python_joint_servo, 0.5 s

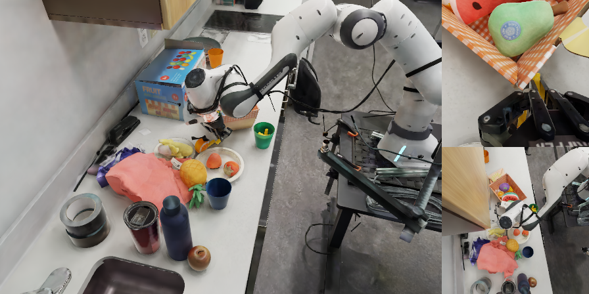R joints 7 49 17 -79 -31 109 -36, 653 161 21, -12 -34 -93, -95 32 0, 12. Camera 378 1057 850, 21 -70 -68, -96 -29 -1
arm.servo_j([0.118, 0.849, 0.301, -1.370, -0.543, 1.910, -0.636])
arm.gripper.move(0.012)

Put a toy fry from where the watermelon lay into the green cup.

arm.servo_j([0.125, 0.800, 0.317, -1.363, -0.524, 1.848, -0.642])
arm.gripper.move(0.000)
